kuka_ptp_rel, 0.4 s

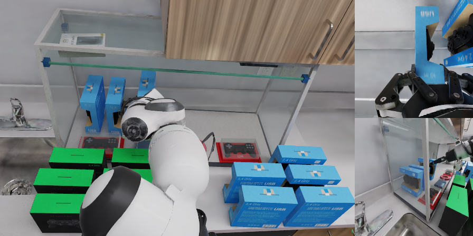R joints -97 37 76 -115 -139 176 99, 659 -226 221, 87 -11 -48, 11 99 -2, 56. Camera -122 -204 923, 69 -14 -71, -10 -99 10

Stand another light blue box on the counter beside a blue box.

PTP_REL {A1 -7.86, A2 -4.99, A3 5.74, A4 -1.04, A5 1.87, A6 -1.65, A7 2.58}
GRIP(16.2)
